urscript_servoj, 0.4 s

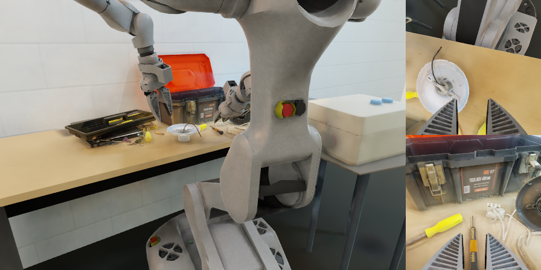R joints 23 -12 -162 -130 129 64 -56, 557 -115 64, 80 0 -61, 1 -100 1, 35. L joints -31 57 128 -108 -1 -20 -55, 488 157 131, 10 -22 -97, -40 88 -24, 46. Camera -496 372 406, 88 -34 -34, -36 -93 0
servoj([0.3995, -0.2124, -2.8310, -2.2749, 2.2547, 1.1083, -0.9757]) # right
rq_move(181) # right
servoj([-0.5485, 1.0003, 2.2422, -1.8891, -0.0187, -0.3414, -0.9608]) # left
rq_move(157) # left

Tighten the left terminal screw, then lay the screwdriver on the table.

servoj([0.4869, -0.2088, -2.8287, -2.3606, 2.2934, 1.1159, -0.9759]) # right
rq_move(165) # right
rq_move(153) # left
